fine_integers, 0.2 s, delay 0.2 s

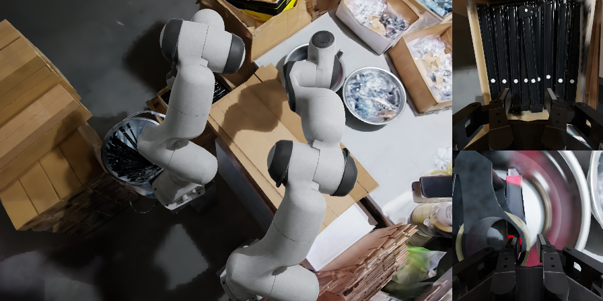R 642 194 76, 22 -8 -97, 23 -96 14, 24. L 255 589 -86, -1 0 -100, -4 -100 0, 46. Camera -32 -59 1249, 16 21 -96, 79 -62 0
64202,19359,7590,29897,3748,3252,2382,25539,58931,-8563,-31396,693,98,4556

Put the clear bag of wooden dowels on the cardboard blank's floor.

64230,19218,7766,29839,3614,3354,3373,25541,58934,-8560,-31395,696,98,4569
